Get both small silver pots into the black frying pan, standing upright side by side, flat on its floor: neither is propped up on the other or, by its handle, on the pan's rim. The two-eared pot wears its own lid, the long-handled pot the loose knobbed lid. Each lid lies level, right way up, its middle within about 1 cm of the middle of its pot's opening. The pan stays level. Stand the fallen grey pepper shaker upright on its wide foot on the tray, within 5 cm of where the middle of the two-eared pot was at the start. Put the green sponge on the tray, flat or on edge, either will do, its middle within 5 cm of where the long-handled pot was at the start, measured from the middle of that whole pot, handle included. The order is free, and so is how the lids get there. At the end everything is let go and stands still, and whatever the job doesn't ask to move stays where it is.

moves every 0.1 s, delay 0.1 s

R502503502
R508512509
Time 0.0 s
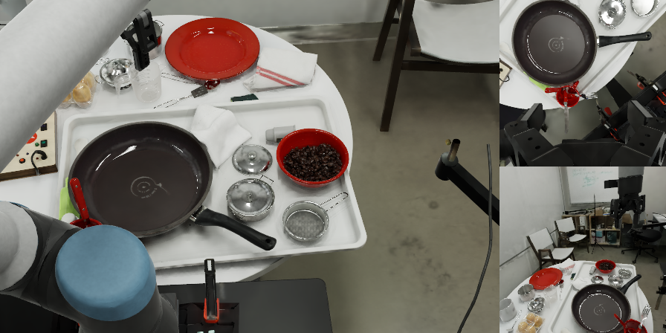C552 R451653421499600497578499437085

R518526519499499500500
R530544530498498501500
R542564538498497501500
R552583542497497501500
R561601541497496501500
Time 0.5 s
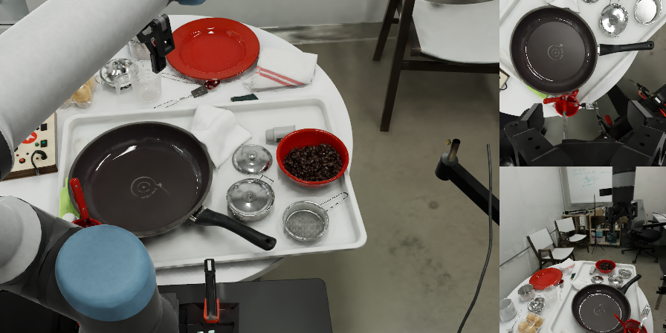C552 R457662428499600497579499438085

R549583529497497501500
R552594523497496501500
R554604515496496502500
R557619507496495502500
R545597502497496502500
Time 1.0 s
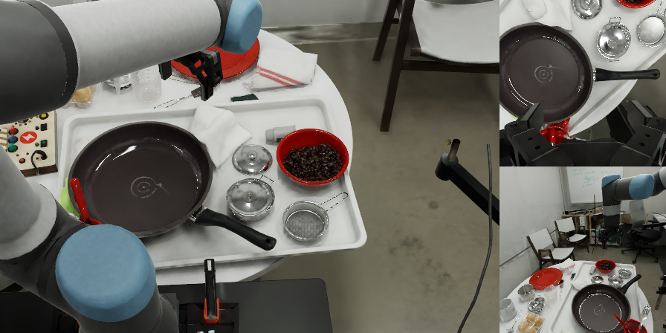C552 R474689439498600494581498441085

R543603493497496502500
R539606483497496503500
R537612473497496503500
R532613465497496503500
R525606459497496503500
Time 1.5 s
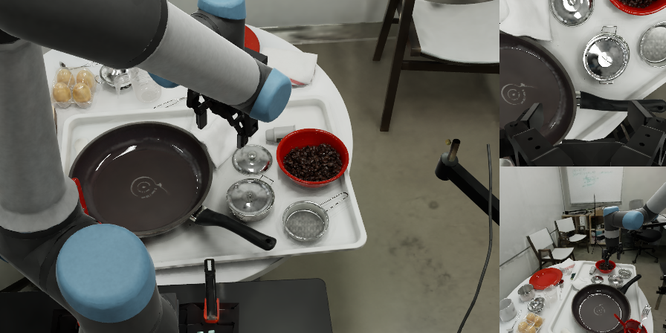C552 R488721437496600492584498445085

R517594456497496503500
R510579457497496503500
R505563462498497503500
R501545471498498502500
R499529480
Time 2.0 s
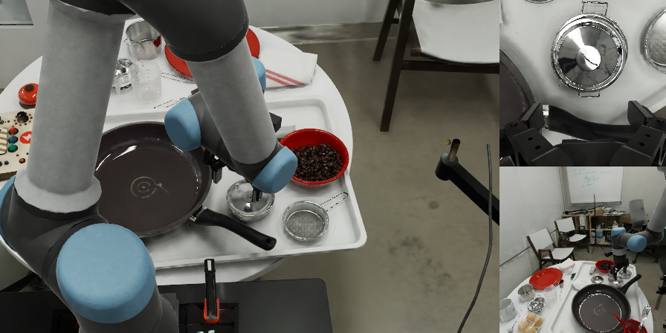C552 R494748426494599489586499449085

R498516487
R498509492
R498505494
R498503496
R499502496
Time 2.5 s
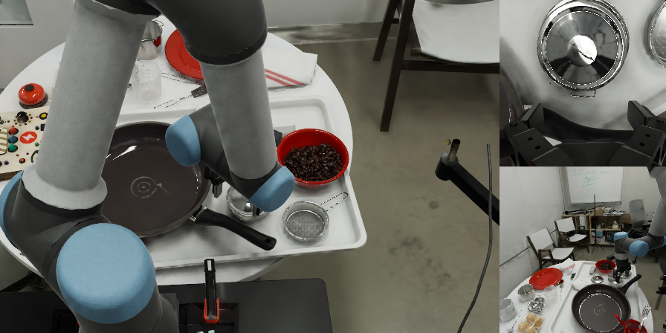C552 R494754423494599489586500449085

R499501497
R499501498
hold
hold
hold
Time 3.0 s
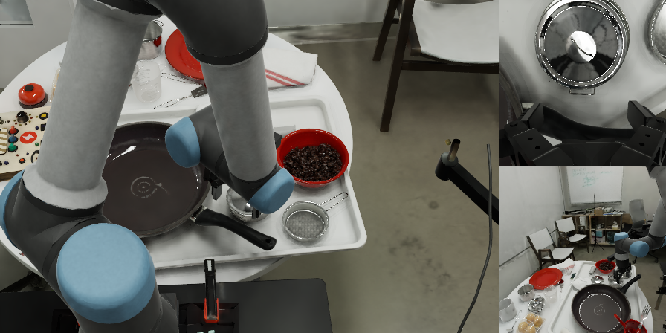C552 R493754422493599488586500449085

hold
R499505501500502500461
R498511501500504500461
R497516501500504500461
R497520500501503500490
R498517501501502500471
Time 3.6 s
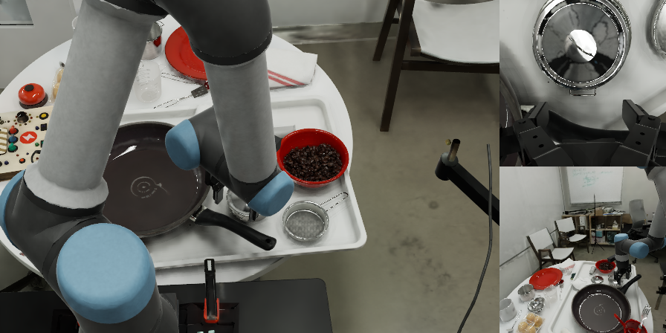C552 R493756421493599488585499447068

R498515501501501500485
R499513500
R499510500
R499508500
R500506500500500500460
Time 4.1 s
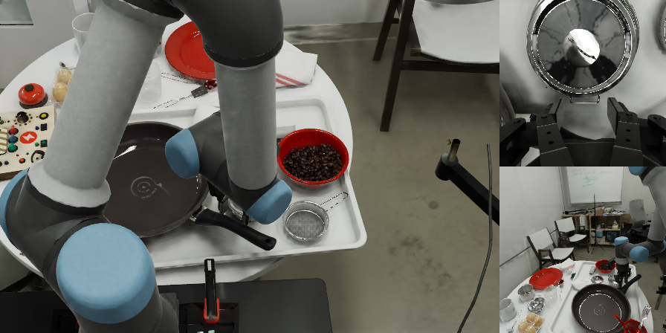C552 R493761421493599488584500446046

R500503501500500500460
R500502501500500500460
hold
R500500501500500500464
R500500501500500500470
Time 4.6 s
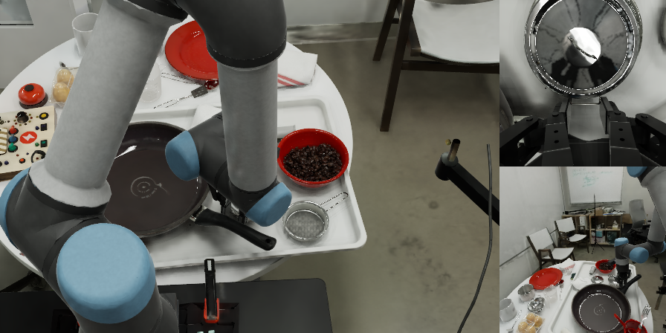C552 R492762421493599488584500446030

R500500501500500500470
R500500501500500500470
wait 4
R501494501
R502488502
R502482502
R503476503
R497464504
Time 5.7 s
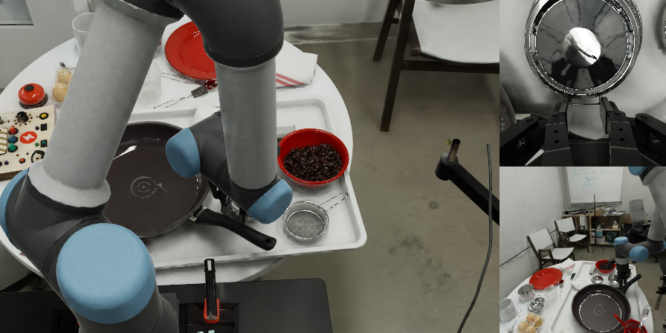C552 R493760421492599488584500446030

R491453506501501500490
R477445510
R464441514501502500490
R459446515
R458453515500502500490
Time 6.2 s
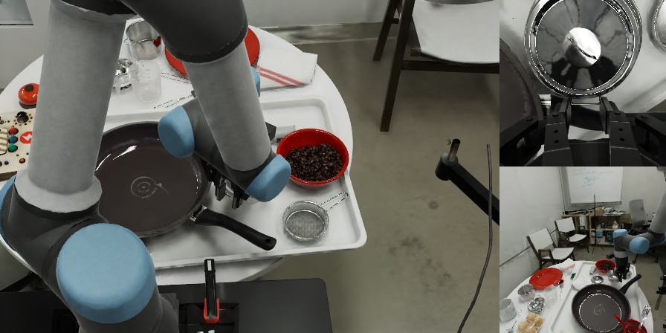C552 R488747424492599488584500445030

R468467511
R479478507
R488487505
R495493503
R498496502
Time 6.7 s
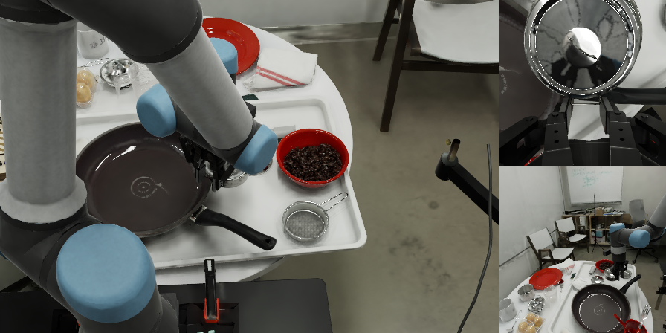C552 R480738426492599488583500444030

R499497502
R500498502
hold
hold
hold
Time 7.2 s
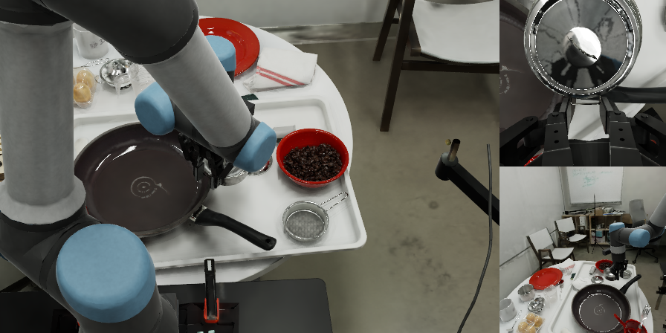C552 R479737427492599488583500444030

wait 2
R494502504
R479508516501501500490
R454516531
R425526545
R396536552
R411531541
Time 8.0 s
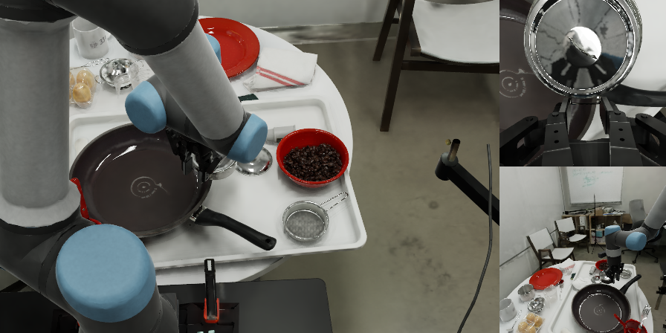C552 R470739434492599489583500444030

R397535537500501500490
R391537528
R390538520499502500490
R405533513
R433524506
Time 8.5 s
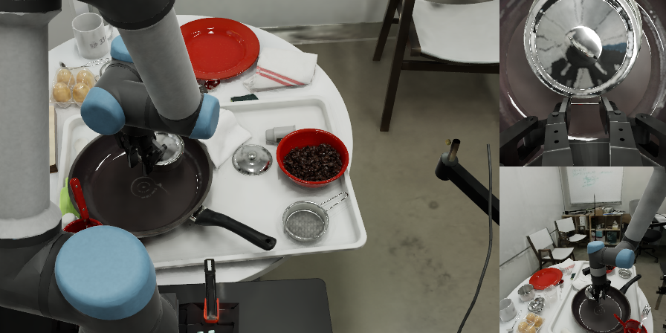C552 R436751445492599490582500443030

R459516502
R478509500
R489505499
R495503498
R498503498
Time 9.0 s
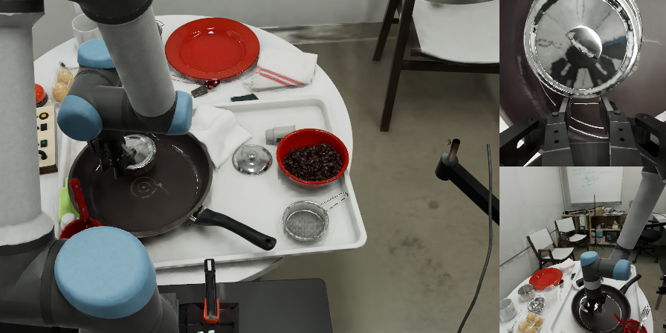C552 R426754446492599489581500442030

R499502498
R500502499
hold
hold
hold
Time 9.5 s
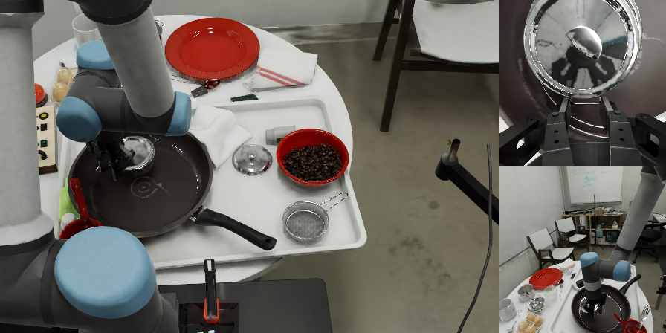C552 R425755446492599489581500442030

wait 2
R501503500
R501507500
R501510500
R501512500
R501513500
R501513501
R501511501
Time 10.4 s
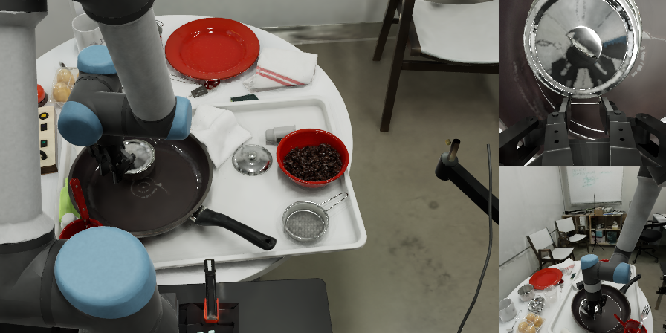C552 R425758446492599489582500442030

R501508501
R501505501500500500514
R501503501500500500512
R501502501500500500512
R501501501500500500512
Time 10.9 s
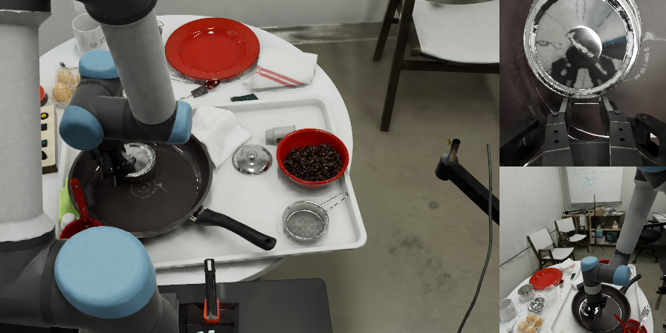C552 R425760446492599489582500442030

R501500501500500500512
hold
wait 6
R499495500
R499491500
R500480500
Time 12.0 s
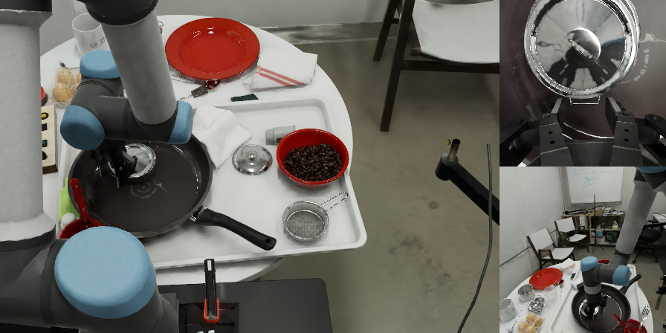C552 R426760446492599488582500442042

R500470500
R512459495500508499482
R523451491500516498482
R530453489500521498482
R534457487500524498490
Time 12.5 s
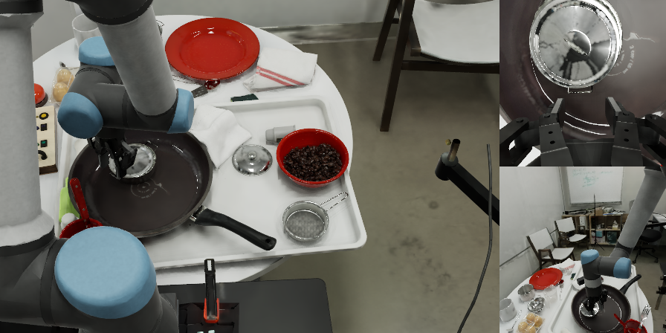C552 R428751445492599489578499438037

R527469490500519498491
R518480492500513499500
R511489495500507499500
R505495497500503500500
R503498498
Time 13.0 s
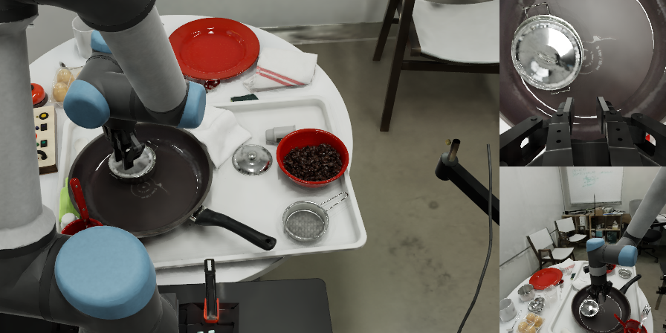C552 R435742443492599491566498425024

R501499499
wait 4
R506502501500503499500
R524506503501511499500
R552511505501523498500
R584518503501537496500
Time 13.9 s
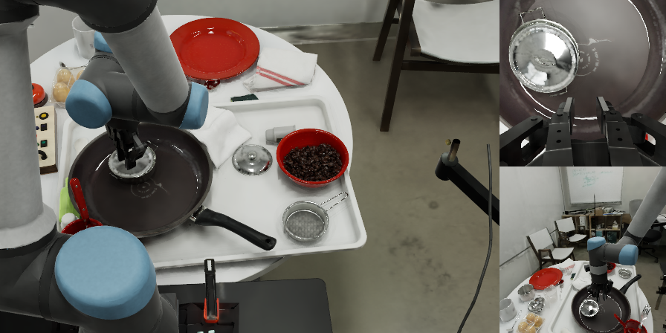C552 R437742443492599491563498423024

R614524497501550495500
R639529486501561494500
R613524485500550495500
R622526472500555495500
R626527457500559495500
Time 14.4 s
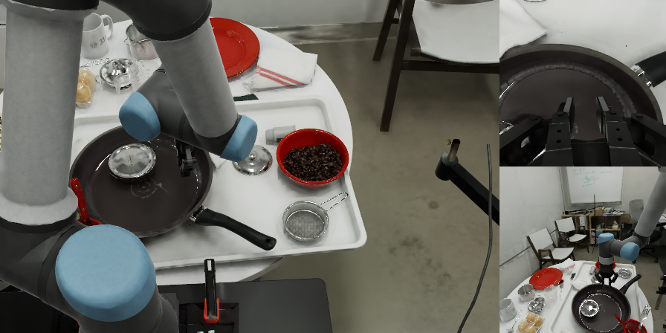C552 R469748442493600496520498402024

R600522462500547496500
R605523449500552496500
R601522440500553496500
R598522432500554496500
R586520433500550496500
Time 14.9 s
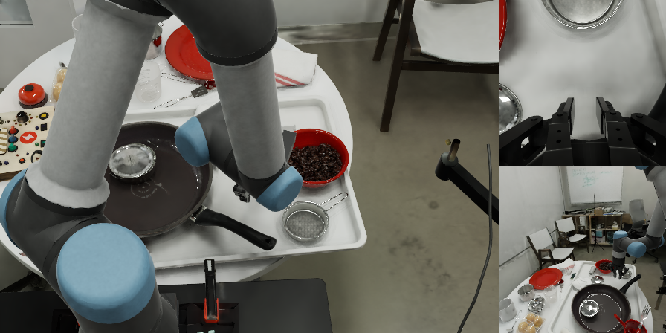C552 R505755428497600500460499408024

R565516444499539497500
R542511460499526498500
R524507476499515499500
R512504487499508499500
R505503493500504499500
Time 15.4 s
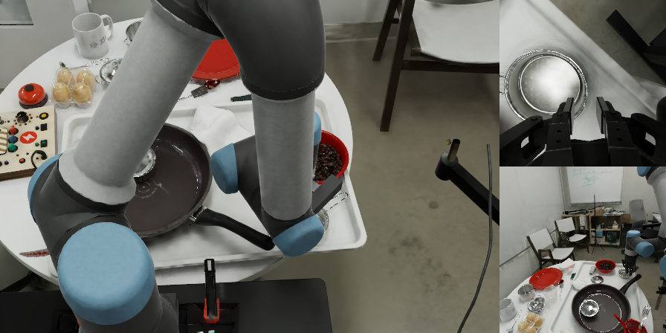C552 R521758415499600500434500425024

R502502496
R501502498
R500502499
hold
hold
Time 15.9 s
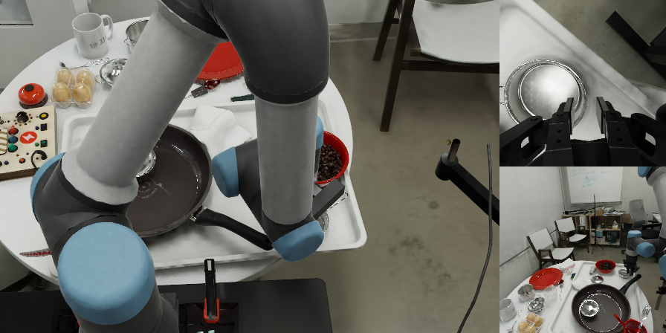C552 R522759414500600500432500427024

hold
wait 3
R499499502500506500500
R498499504500512501500
R497499506500518500500
R497499507500522500500
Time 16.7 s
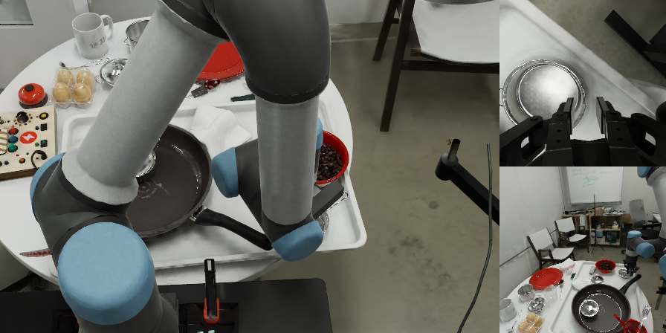C552 R521759414500600500427500431024

R498505507500517500500
R499511505500512500500
R500517503500507500500
R500517502500503500500
R501516502
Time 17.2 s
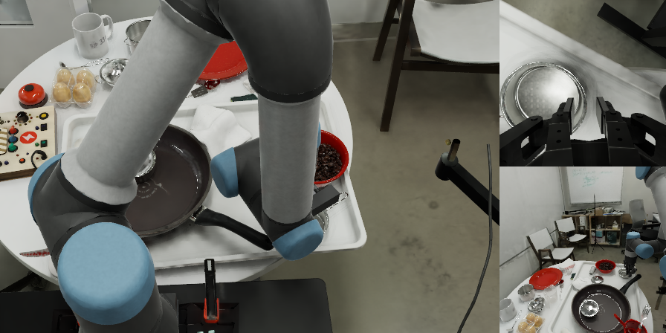C552 R521762415500600500418499443024

R501514502
R501511501
R501508501
R500505501500500500476
R501503501500500500476
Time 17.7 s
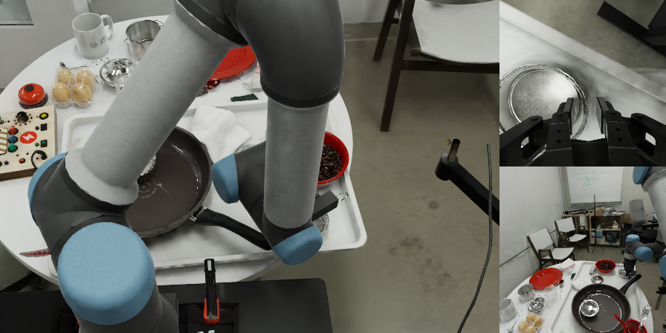C552 R521765415499600500418499443024

R501502501500500499476
hold
R501500501500500499487
R500500501500500500493
R500500501500500500493
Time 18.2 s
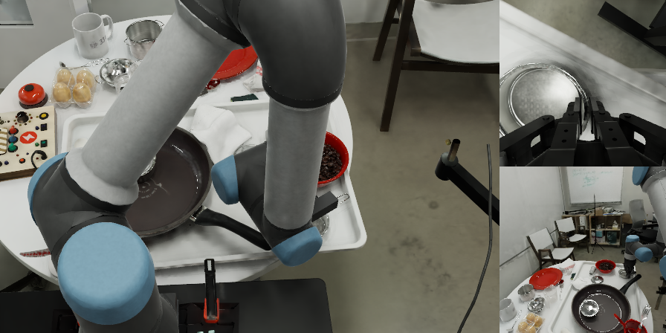C552 R521766416500600500418500443008

R499500500500500500493
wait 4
R499497500
R499493500
R500483500
R500473500
R495461501
R490451502
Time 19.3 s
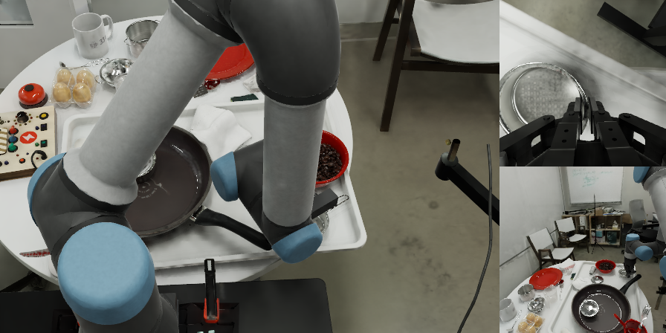C552 R520763416500600500418500443007

R477444504
R466440505
R456441506
R450442507
R452450507
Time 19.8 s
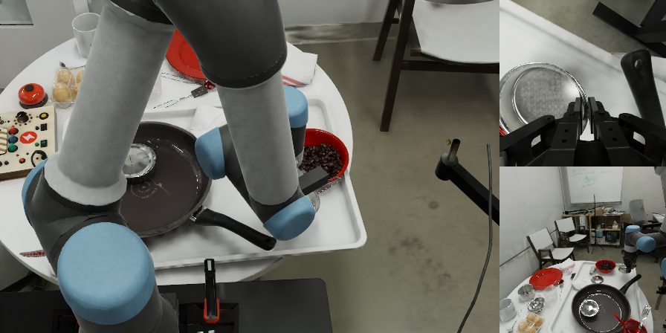C552 R513747417500600499418500443007

R457458506
R469471504
R481481502
R490489501
R495494501
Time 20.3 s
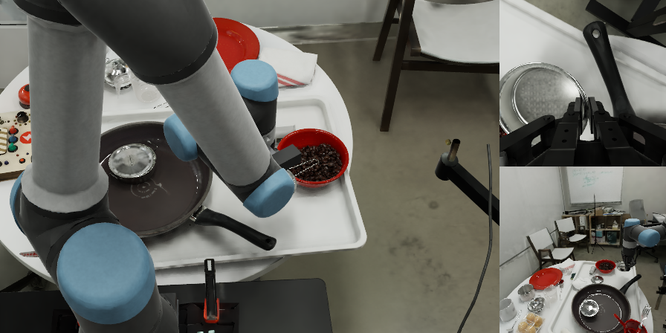C552 R501736418500600500418500443007

R498496501
R499498501
hold
hold
hold
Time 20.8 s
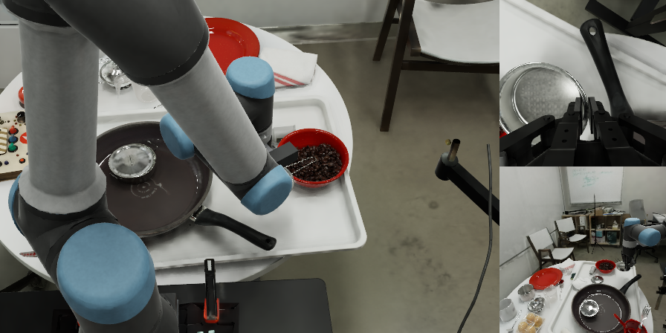C552 R500735419500600500418500443007

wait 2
R496502502
R484505509
R465511518
R441518526
R418525531
R398530531
R384533526
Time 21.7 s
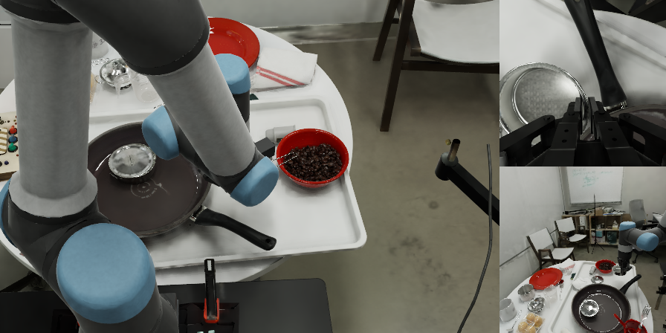C552 R488738424500600500418500443007

R376535517
R404527509
R407526500
R414524494
R421522490
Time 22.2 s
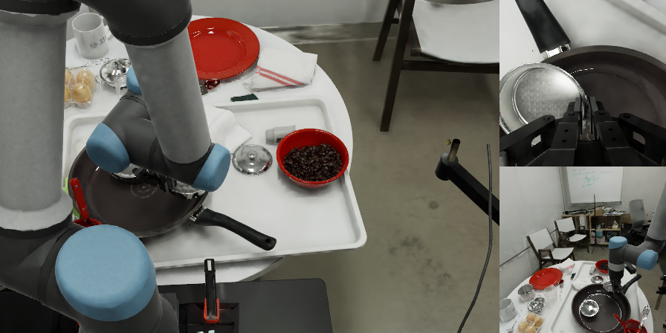C552 R456747430500600500418500443007

R436518489
R457512491
R474508494
R487505496
R493503498
